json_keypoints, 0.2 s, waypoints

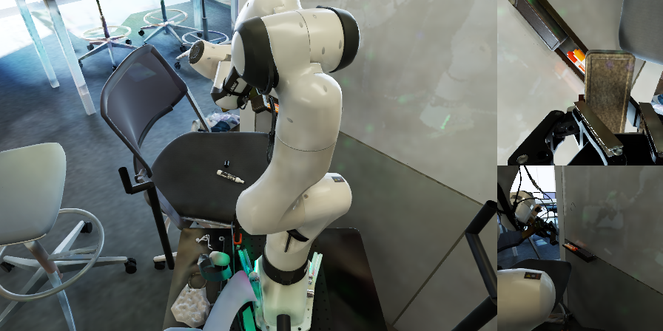R 581 94 241, 52 -50 -69, 7 83 -55, 51. Camera -474 89 895, 72 2 -69, 4 -100 1
{"arm": {"points": [518.2, 153.4, 324.2, 578.6, 64.0, 260.8, 583.4, 123.1, 221.8]}}

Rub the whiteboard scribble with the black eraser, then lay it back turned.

{"arm": {"points": [549.5, 167.6, 373.8, 627.0, 84.4, 332.3, 626.7, 102.7, 306.9]}}
